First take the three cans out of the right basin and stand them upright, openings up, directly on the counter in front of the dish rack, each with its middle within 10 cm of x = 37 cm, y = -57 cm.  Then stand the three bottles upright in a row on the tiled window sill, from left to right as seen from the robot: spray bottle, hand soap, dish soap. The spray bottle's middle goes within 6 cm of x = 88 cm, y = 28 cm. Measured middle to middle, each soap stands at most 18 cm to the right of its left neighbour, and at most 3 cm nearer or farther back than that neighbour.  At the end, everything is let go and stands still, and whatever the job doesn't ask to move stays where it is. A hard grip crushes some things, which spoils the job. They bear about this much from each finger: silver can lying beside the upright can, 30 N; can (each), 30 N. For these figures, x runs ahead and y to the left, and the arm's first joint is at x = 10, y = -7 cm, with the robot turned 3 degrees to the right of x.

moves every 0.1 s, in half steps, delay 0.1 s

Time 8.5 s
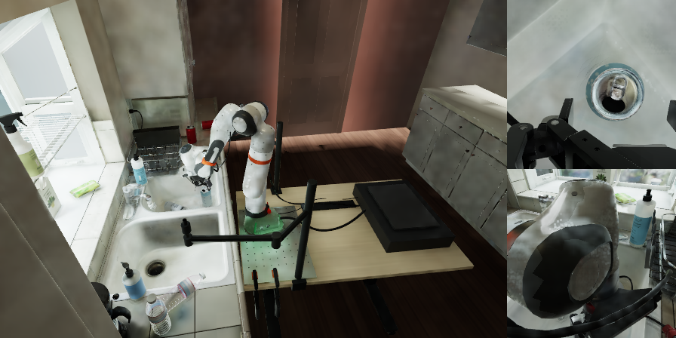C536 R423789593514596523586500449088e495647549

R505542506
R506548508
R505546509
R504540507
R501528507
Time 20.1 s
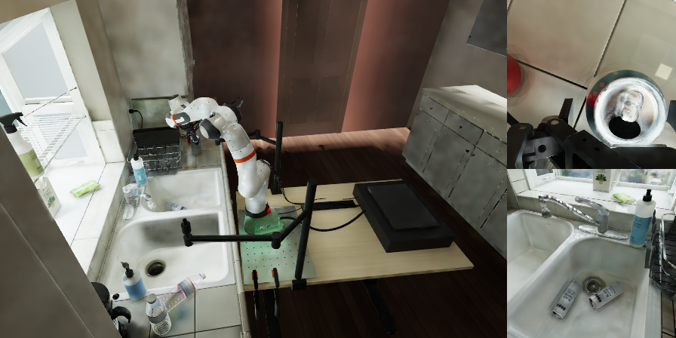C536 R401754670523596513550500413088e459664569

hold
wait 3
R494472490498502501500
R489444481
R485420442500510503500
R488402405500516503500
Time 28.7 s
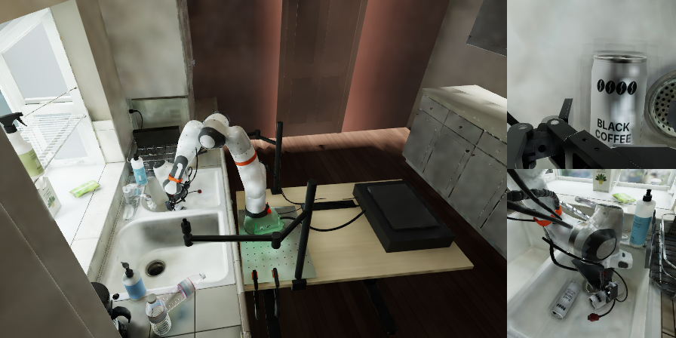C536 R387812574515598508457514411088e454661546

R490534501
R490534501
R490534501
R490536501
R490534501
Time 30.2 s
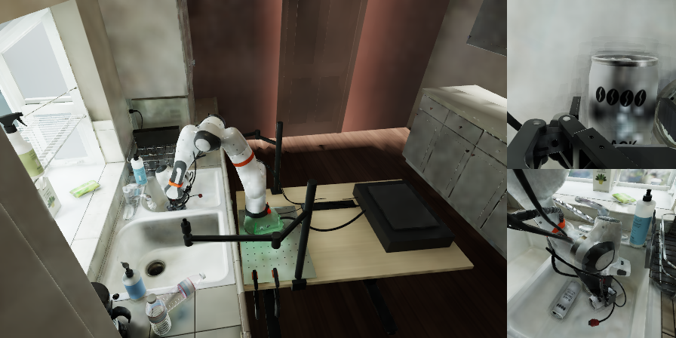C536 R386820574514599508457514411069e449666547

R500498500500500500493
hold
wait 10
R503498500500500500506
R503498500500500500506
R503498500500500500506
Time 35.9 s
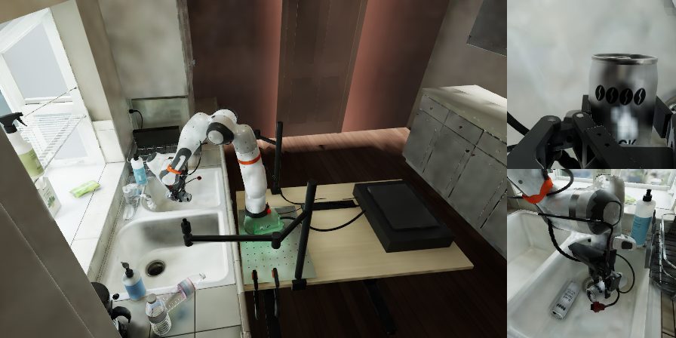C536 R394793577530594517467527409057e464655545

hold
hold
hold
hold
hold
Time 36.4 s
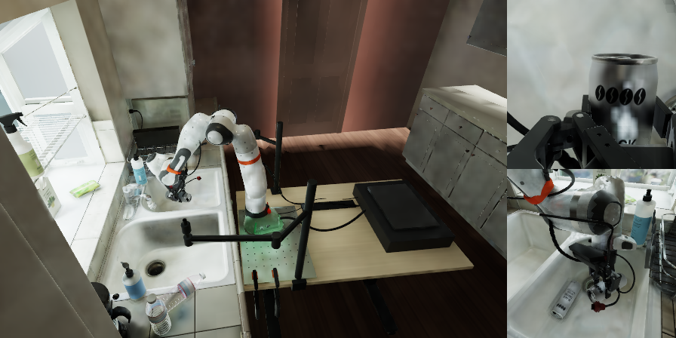C536 R393794577531594517468527409057e463656545

hold
R517476504502496493500
R532454510504492483500
R551420520509484471500
R565394526513480466500
R573382533514476461500
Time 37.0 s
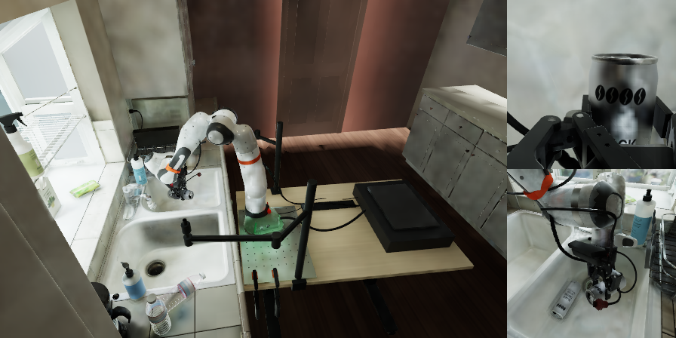C536 R398788578540589520475532409057e464655545

R574380537513474460500
R573386540515472459500
R570394543515472459500
R566404546513470460500
R563412549512468458500
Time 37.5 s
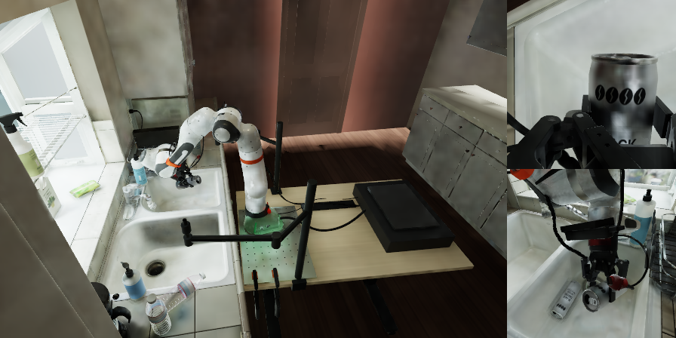C536 R412768585559573535501543410057e470652544

R559420554510468460500
R556426557510466460500
R556432560510466460500
R556438560510464460500
R559444560510464460500
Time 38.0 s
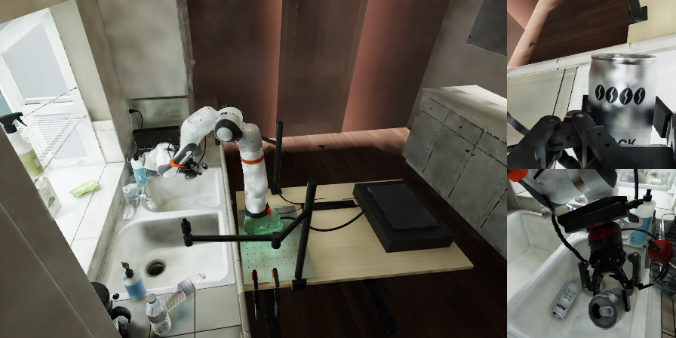C536 R422753596569551552530545416057e472652544

R559448560509462461500
R559452560509462461500
R558454561507462462500
R557456564506462461500
R556458565506462461500
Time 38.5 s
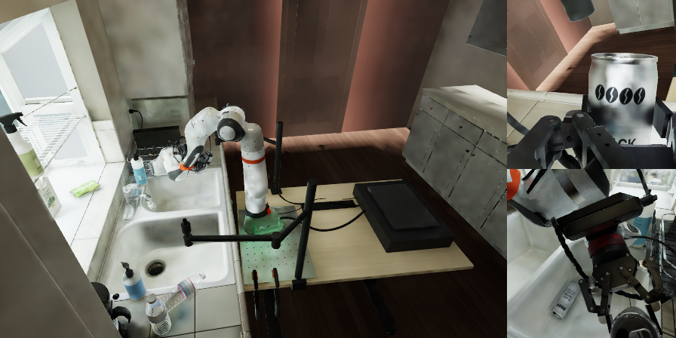C536 R431743609568527569558537428057e475651544

R554462572506462461500
R552464579506462461500
R546470587504464462500
R538474591503466463500
R532484575498474473500
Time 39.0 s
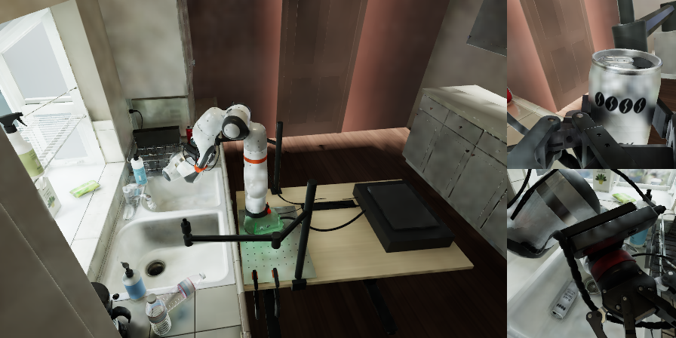C536 R437735623555504583581522445057e481649546

R525494579497478479500
R516500586494480481500
R504506594494480481500
R500510571494484487500
R485518565494486490500
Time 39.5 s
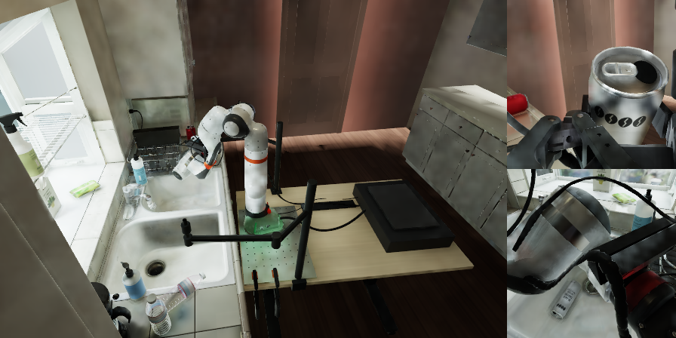C536 R438731638545493589589509456057e483649548

R468526567494486492500
R454530579494486492500
R459528569495490494500
R456534574495492494500
R453538574495492494500
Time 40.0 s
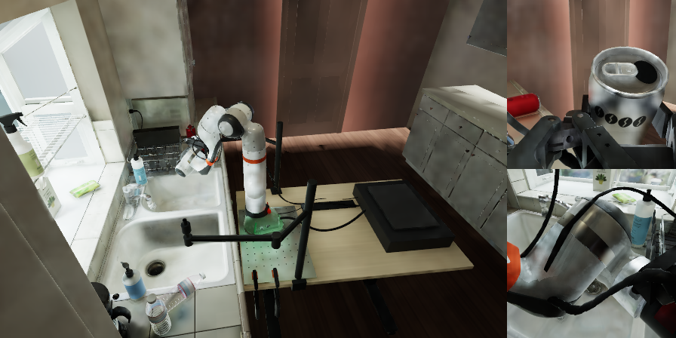C536 R434732650539491591592504461057e478650550

R451540576495492494500
R455540570495492494500
R466534553495494497500
R476540534495494497500
R486546520494494500500
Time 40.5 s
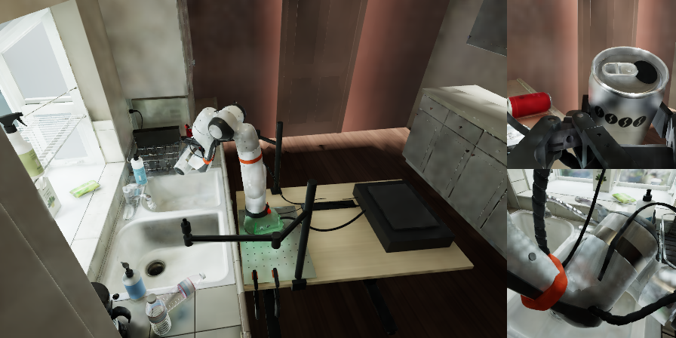C536 R428735660537489592593501463057e469654552

R490544513493494501500
R493544511494494502500
R495542510494496505500
R498540510494496505500
R498540510495496507500
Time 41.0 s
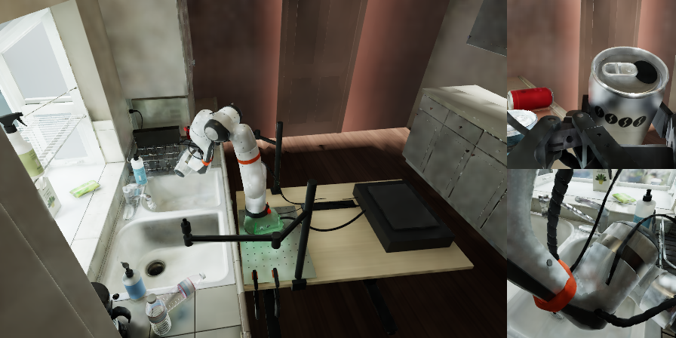C536 R426739661536488592593498463057e464656553

R499540508494496508500
R499542508494496508500
R501542507494496508500
R501538507494496508500
R500532506494498508500
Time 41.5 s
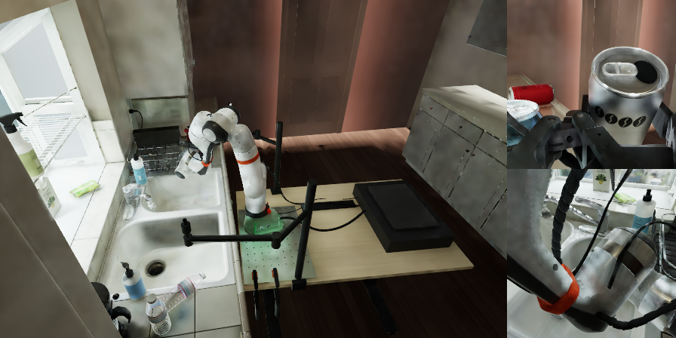C536 R426741661536487593593497464057e462657553

R500528506494498508500
R500526506494498508500
R502526506494498508500
R504526505494498508500
R503522503495498507500
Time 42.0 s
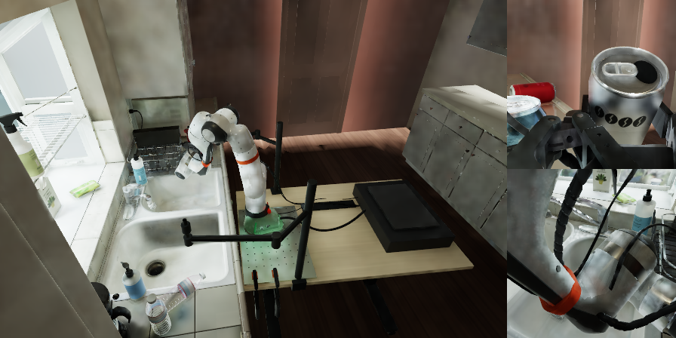C536 R426743662535488593593498464057e461658553

R503516500497498505500
R502508499
R500504497
R500502497
R502500496
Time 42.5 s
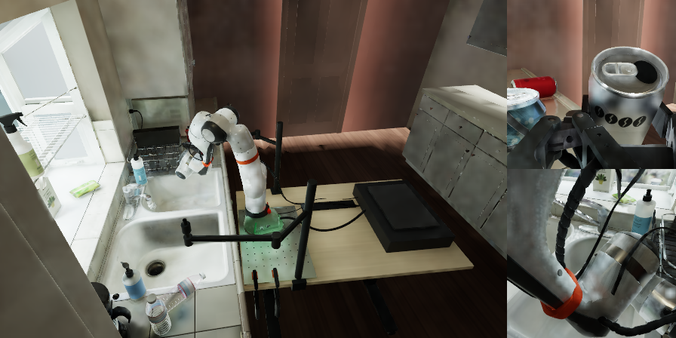C536 R426745662535491593594500465057e461658554

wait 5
R500496500
R499496498
R499496498
R499496498
R500496500
R500496500
R500496500
hold
hold
hold
hold
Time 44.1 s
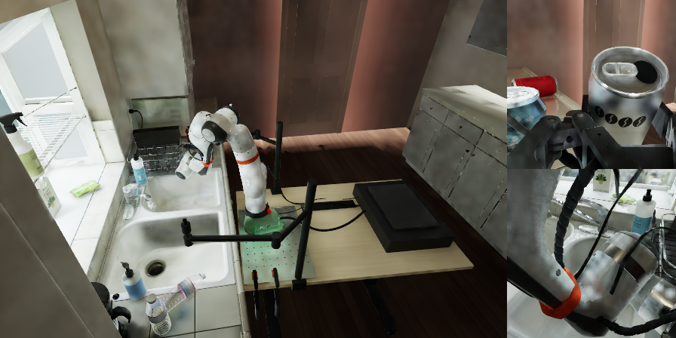C536 R426745662535491593594500465057e462657554

R504496499491500502500
R506492498484502506500
R509492498477502509500
R509494498471504509500
R512498495467504510500
R513502494467504510500
R512506492465504511500
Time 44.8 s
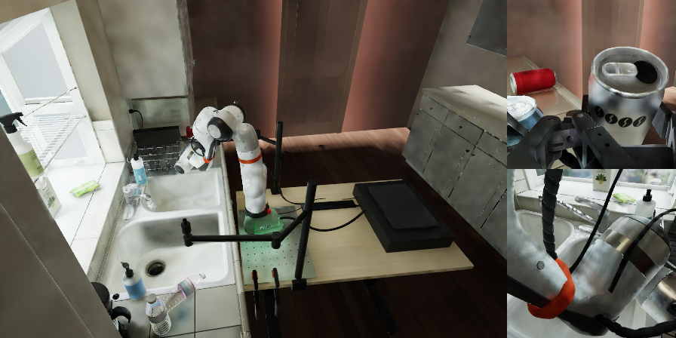C536 R427743662536502593593502464057e470654554

R513508491464504510500
R512512492464504510500
R512514492465504509500
R510516494465504509500
R510520494465504509500
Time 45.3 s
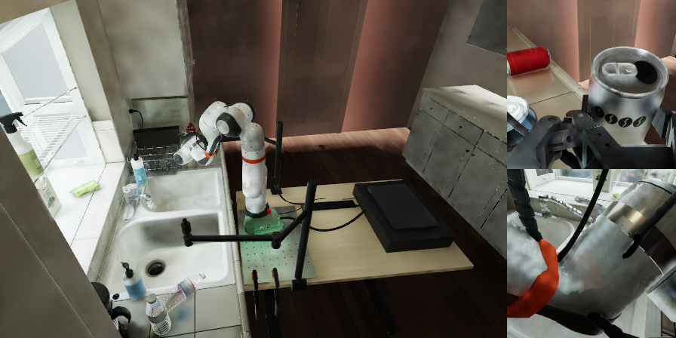C536 R429743661537521591592502462057e480650553

R509522495465502511500
R509526495465502511500
R506522498472502508500
R503518497480500504500
R500514497487500500500
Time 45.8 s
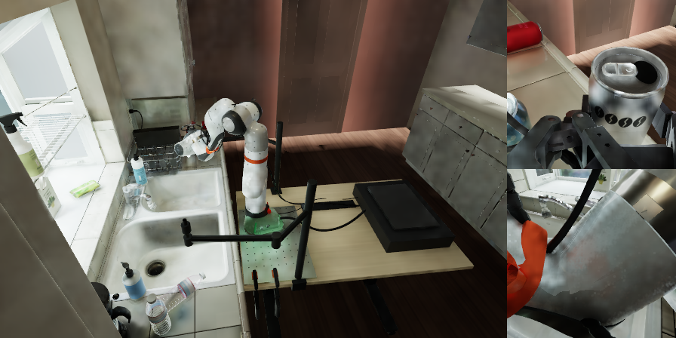C536 R430744661537536586592502460057e486649553

R497516497490500501500
R497516497490500501500
R496514498490500501500
R497510500493500501500
R496504501
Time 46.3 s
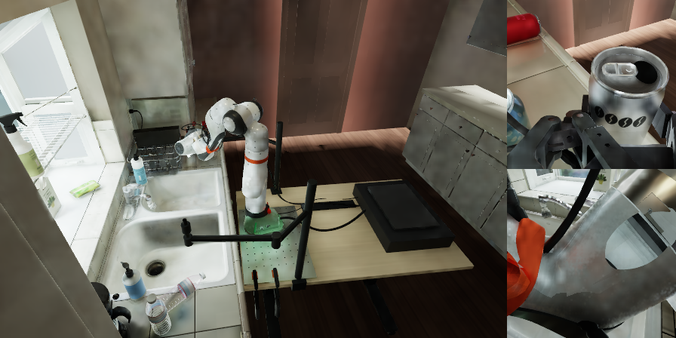C536 R431746660536540584592501460057e487648553

R496500501
R493498501
R493496501
R496496501
hold
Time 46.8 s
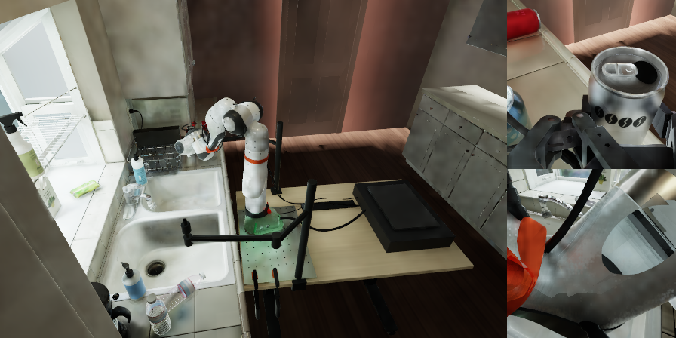C536 R430747660536541584592500460057e487648553

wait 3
R500504500
R500506500
R500510500
R500514500
R500514500
R500512500
R500510500
R498510501
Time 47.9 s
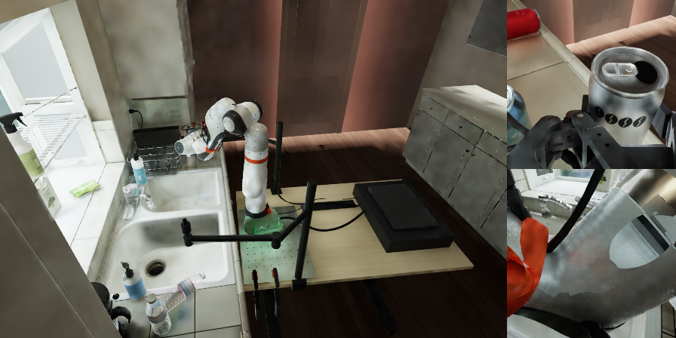C536 R430747660536541584592500460057e487649553

R498508501502500499520
R498506501500500500520
R498504501501500502518
R498500501501500502508
hold
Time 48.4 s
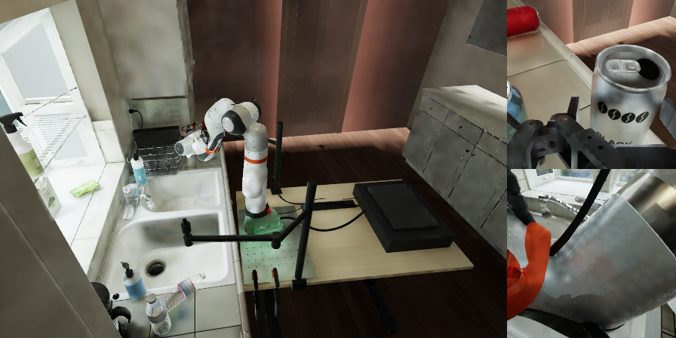C536 R430748660537541584592499460077e486649554

hold
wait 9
R489498475498500501500
R481496450497502503500
R475500421491506505500
R478502400487512509500
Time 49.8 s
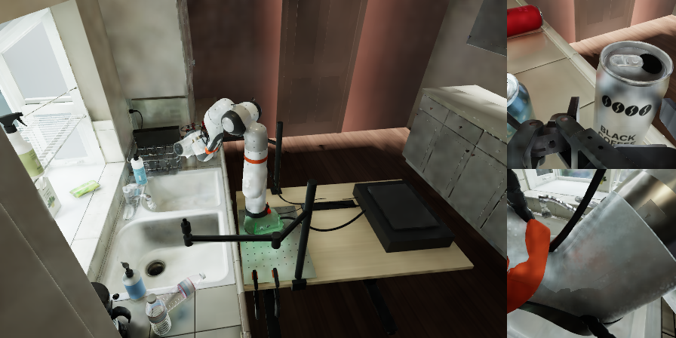C536 R428748658536542584592500461077e486649553

R485500390484514509500
R495496417487512506500
R502498416484512509500
R507506413479516510500
R508510401475518511500
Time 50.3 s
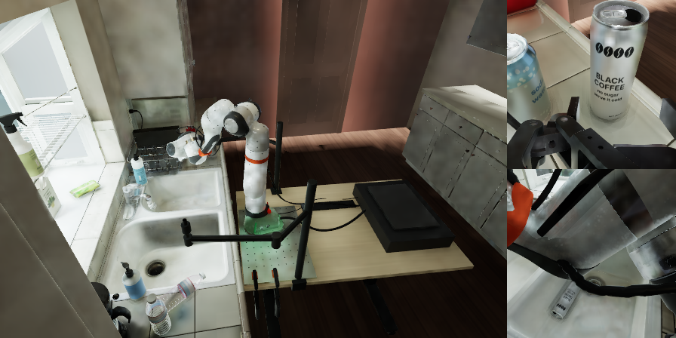C536 R423750644537549579590503456077e487648551

R504512391471518512500
R505514388469520513500
R508512401471518512500
R508516401469518510491
R507520400468518512491
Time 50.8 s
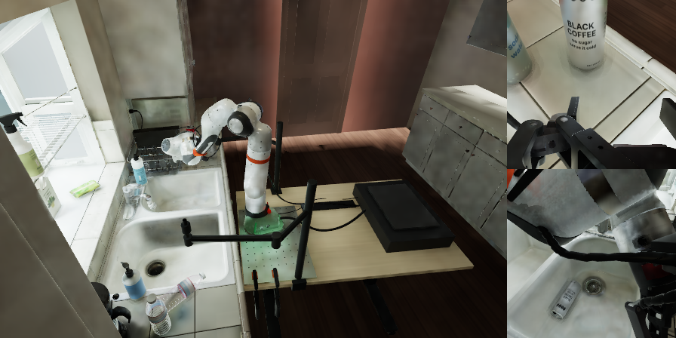C536 R421755627539566564583505444076e490647550

R509518408471516509493
R505522407469518510500
R504528402468520512500
R502528409472518511500
R496534409471518512500
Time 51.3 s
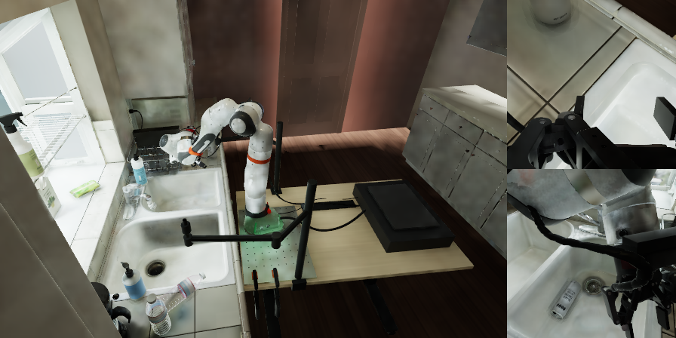C536 R420760612540579546575501434068e492647549

R491540406470520515500
R493540411473520512500
R493546411473522512500
R492554410473524512500
R491552418475524511500
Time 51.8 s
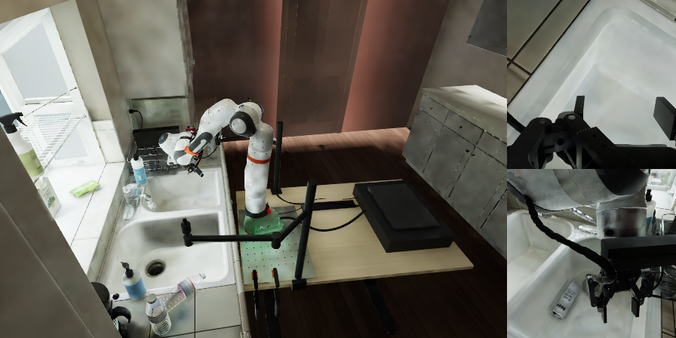C536 R417767598537588528566496425068e491647549

R490558417475526511500
R488562415472528511500
R489558423475526508500
R489560423475526508500
R487564419474528509500
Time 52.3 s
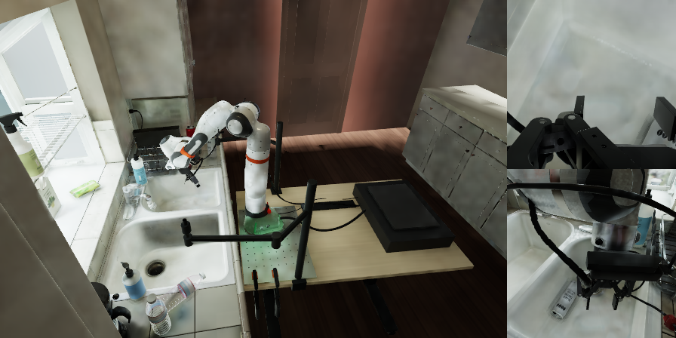C536 R414776585533594509555488417068e487648549

R489558425477526509500
R490558424477526509500
R491560421474528509500
R492550428477526509500
R492552426474526509500
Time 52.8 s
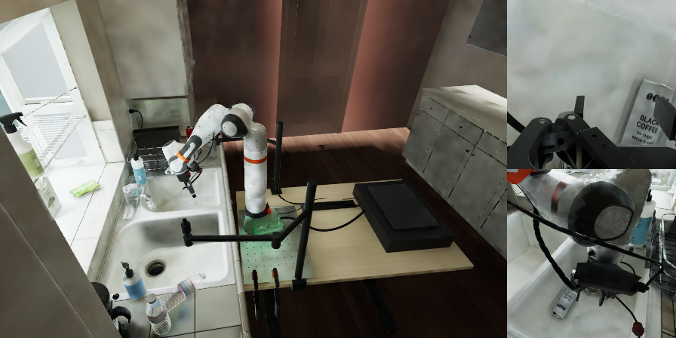C536 R410787572527596490540480411068e481649548

R492552426473526512500
R495546433477522509500
R498542436479520510500
R499536440481518508500
R499530443481516508500
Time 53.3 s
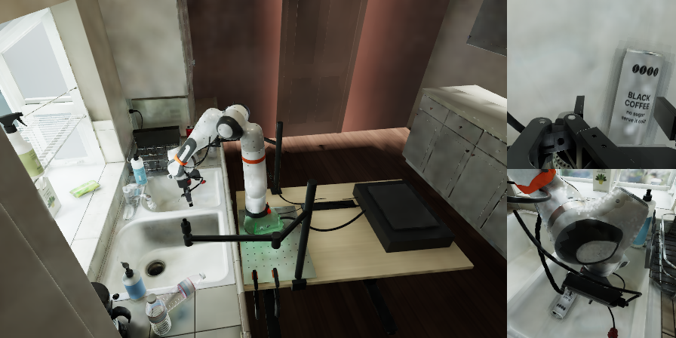C536 R407795562518595474526470408068e476650548

R500526448484512509500
R502520456487510506500
R503518461490508506500
R504514462490506506500
R504514465490506506500
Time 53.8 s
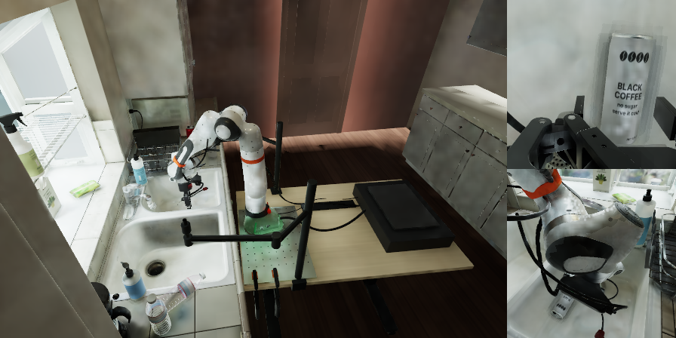C536 R406799556511593466518465408068e474651547

R506512464490506506500
R504512465491506505500
R506512466491504505500
R506508474493500504500
R507506478495498504500
